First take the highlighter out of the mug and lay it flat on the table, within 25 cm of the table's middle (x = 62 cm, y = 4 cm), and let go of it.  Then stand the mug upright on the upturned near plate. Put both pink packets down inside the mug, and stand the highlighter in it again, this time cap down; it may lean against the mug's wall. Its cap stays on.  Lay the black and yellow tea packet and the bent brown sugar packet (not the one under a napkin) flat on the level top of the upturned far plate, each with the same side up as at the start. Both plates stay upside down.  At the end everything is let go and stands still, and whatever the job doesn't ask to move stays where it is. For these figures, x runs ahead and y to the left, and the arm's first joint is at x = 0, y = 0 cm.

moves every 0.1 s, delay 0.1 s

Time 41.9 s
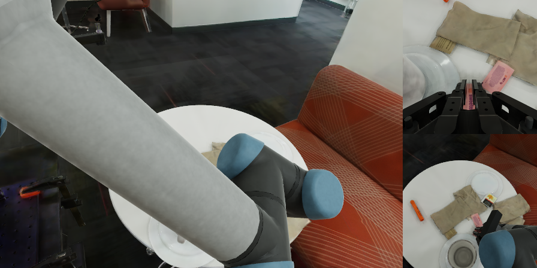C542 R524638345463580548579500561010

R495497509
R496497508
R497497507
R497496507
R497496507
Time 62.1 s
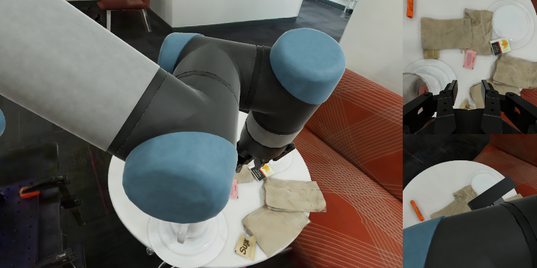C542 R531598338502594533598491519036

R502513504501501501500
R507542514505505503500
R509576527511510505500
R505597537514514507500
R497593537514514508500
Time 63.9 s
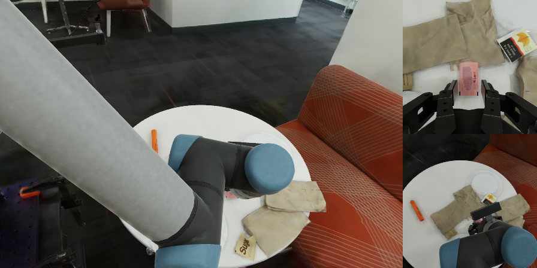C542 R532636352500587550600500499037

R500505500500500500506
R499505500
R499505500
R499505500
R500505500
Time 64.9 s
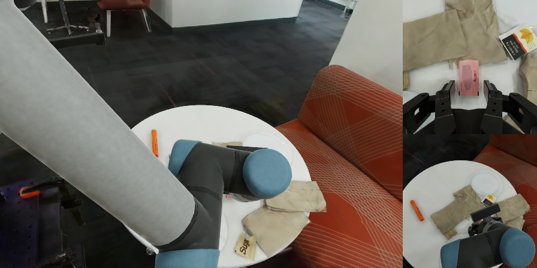C542 R531639352501587550600500499043

R500504500
R499503500
R499503500
R500504500
R500504500
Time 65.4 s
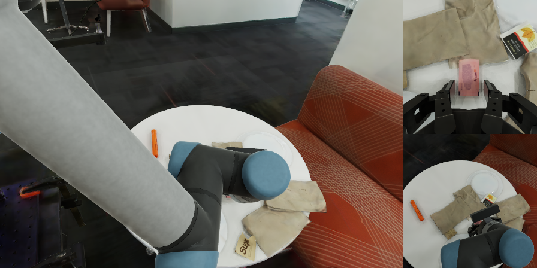C542 R531641352501587550600500499043

R500503500
hold
hold
hold
R500500500500499500477
R500499500500499500477
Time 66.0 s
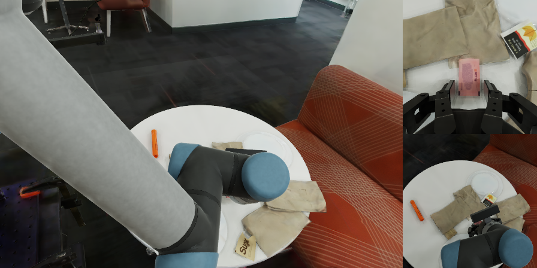C542 R531641352500587550600500499041

R500499500500500500479
R501500499500500500490
R501494499500500500489
R500488500500500500489
R500482500
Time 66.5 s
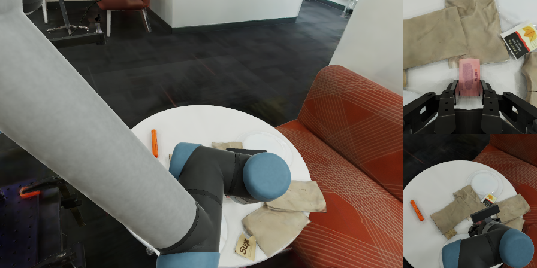C542 R531640352500587550600500500031

R500481499
R500481499
R501481499
R502481499
R502483499
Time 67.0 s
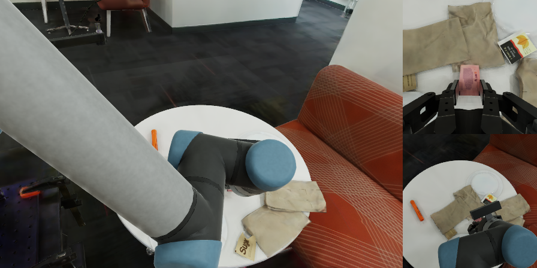C542 R531633352500587550600501500031

R501489499
R501494499
R501497499
R501497499
R501497499
R501498499
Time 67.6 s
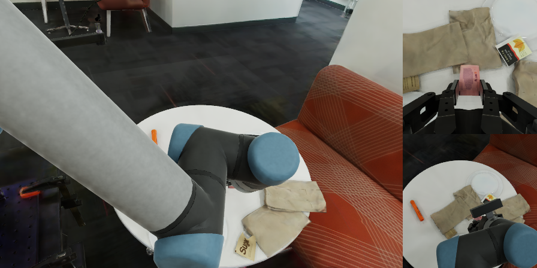C542 R531630352500587550600500500031

hold
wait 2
R498489496497500501490
R491461488489499502490
R479425477479499502490
R467401470472498502490
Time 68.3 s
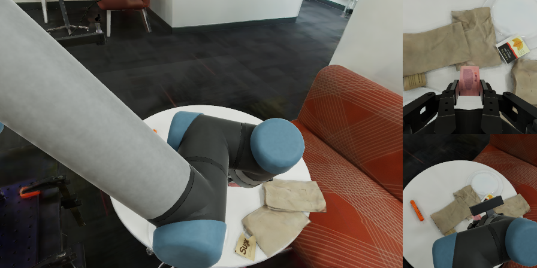C542 R528618348498592540600502500031

R460400470473499501490
R467426478480499500490
R482464490491500499490
R496491499
R500501502
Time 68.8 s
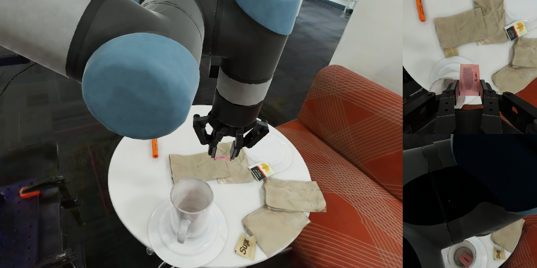C542 R517590339498599514600502500031

hold
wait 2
R496502497497500501490
R485503488490500501490
R472504477482500500490
R464502470477500499490
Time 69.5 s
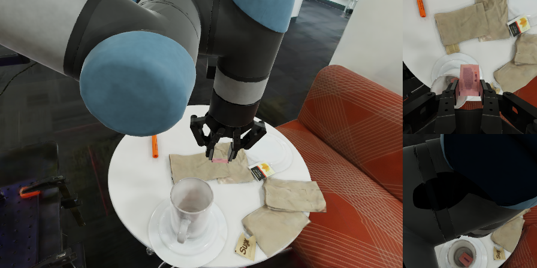C542 R513591335498600504600502500031

R465500470478500498490
R475498478484500499490
R488498489493500499490
R497499497
hold
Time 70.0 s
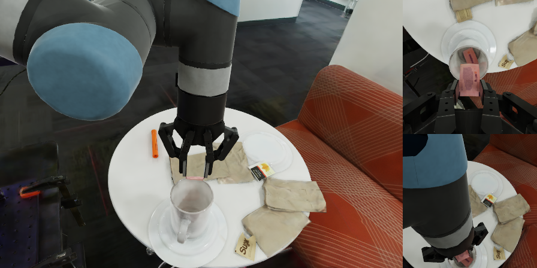C542 R503591326500599483600500500031

hold
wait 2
R501515500
R503548500
R501577500
R498573500
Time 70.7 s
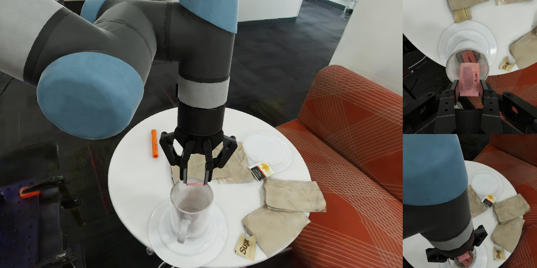C542 R504604326500599483600500500031

R497539500
R498512500
hold
hold
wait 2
R500501500500500500514
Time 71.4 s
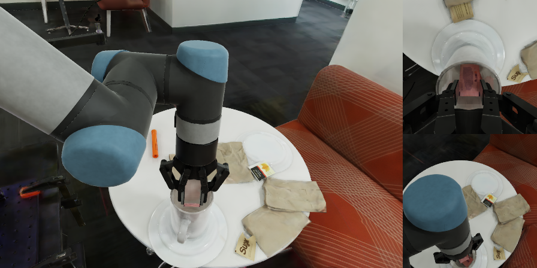C542 R503614327500599483600500500031

R500501500500500500506
R500501500500500500506
hold
hold
hold
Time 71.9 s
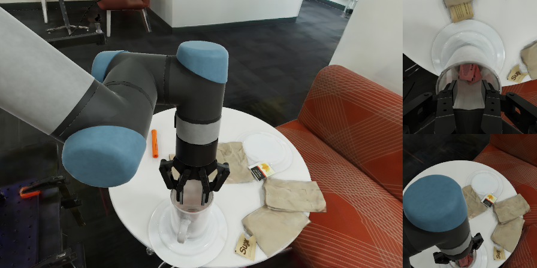C542 R503614327500599483600500500037

hold
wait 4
R500494500
R500488500
R500482500
R501481500
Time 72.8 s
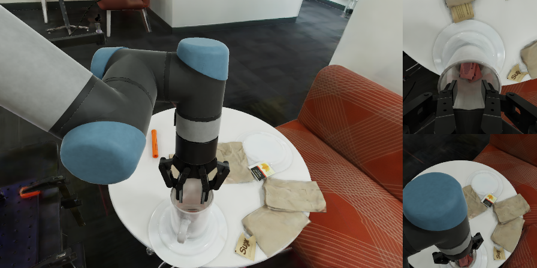C542 R503611327499599483600500500037

R502480500
R502480500
R502480500
R502485500
R502491500
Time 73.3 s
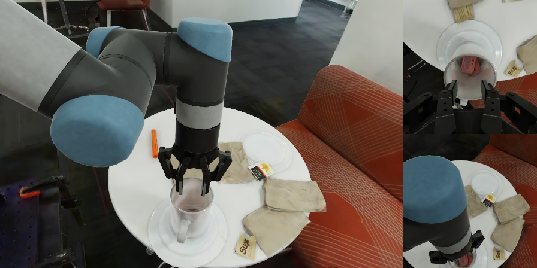C542 R503605327499599483600501500037

R502496500
R502496500
R501496500
R501497500
hold
hold
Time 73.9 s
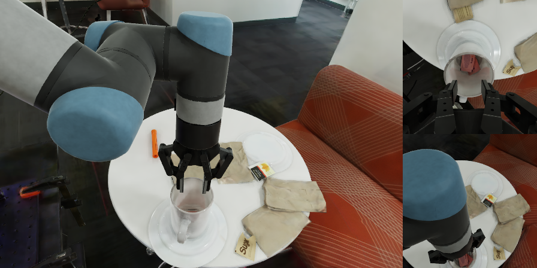C542 R503603327500599483600500500037

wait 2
R497497510503499501500
R492489532512497502500
R487481552520495502500
R487479550520495501500
R493488528511497500500
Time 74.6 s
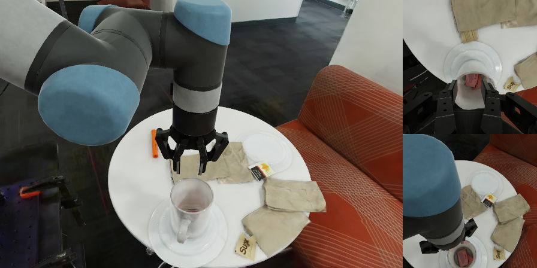C542 R499598340498600502600502504037

R498495508503499500500
hold
hold
hold
R500507506502499500500
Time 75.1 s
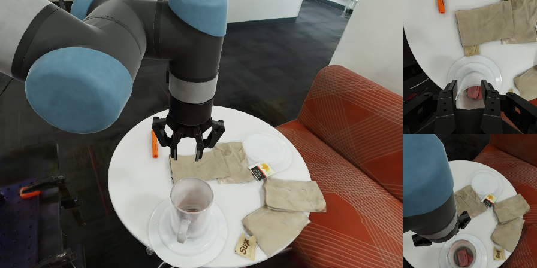C542 R499597342498600504600502505037

R497524521508498501500
R491547541516497502500
R482564559523495503500
R472570569528494503500
R462566572530494503500
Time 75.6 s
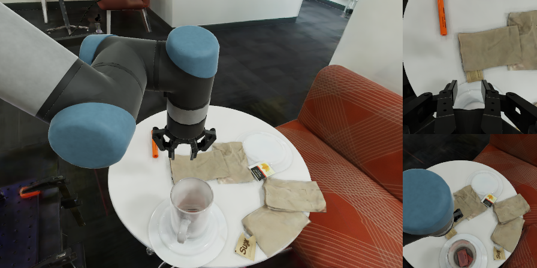C542 R495613357495597525599502510037

R455555569530495503500
R453541560527496502500
R458527546522497502500
R470515529514498501500
R485507513506499501500
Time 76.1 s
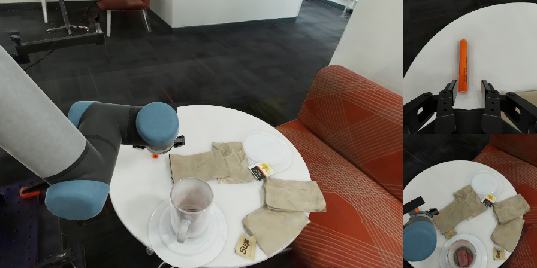C542 R476633385489577562598500517037

R495503503
R498502500
R498502500
R498502500
R498502500
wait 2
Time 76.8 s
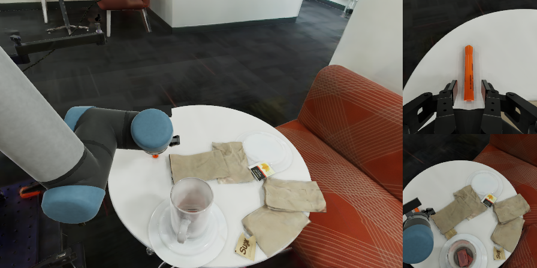C542 R474634386489577563598500518037

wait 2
R500507499
R500519498
R500524498
R500516498
R501505499
hold
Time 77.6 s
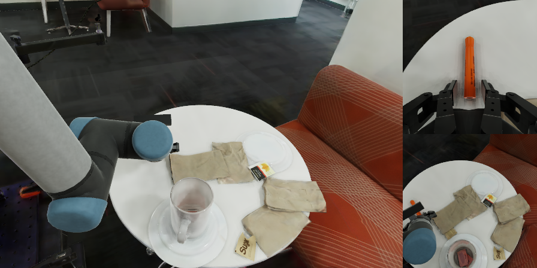C542 R474640385488577563598500518037

hold
hold
R501500499500500500463
R501500499500500500463
R501500499500500500466
R501500500500500500481
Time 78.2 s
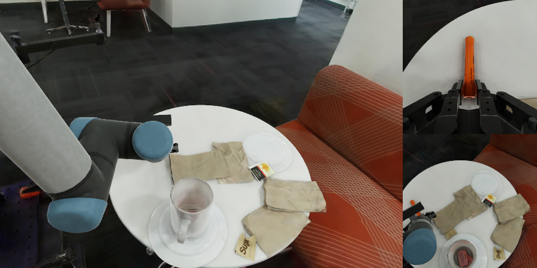C542 R474640385488577563598500518017

R500499499500500500483
R500499499500500500483
R500499499500500500483
hold
hold
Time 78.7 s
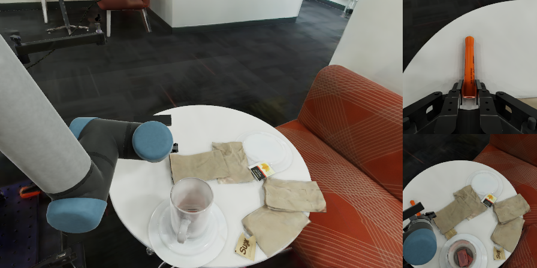C542 R474640385488577563598500518017

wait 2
R501494500
R501488500
R501483500
R501482500
R501482500
R501482500
